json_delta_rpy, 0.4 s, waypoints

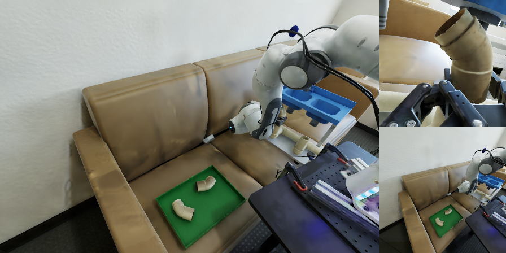R 489 -250 209, -9 -99 -4, -95 8 30, 50. Camera 29 642 820, 64 -40 -66, -47 -88 7

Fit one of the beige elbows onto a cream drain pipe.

{"arm": {"position": {"x": 11.2, "y": -13.9, "z": -20.4}, "rotation": {"roll": -0.4, "pitch": 1.7, "yaw": 1.4}, "grip": 0.10}}
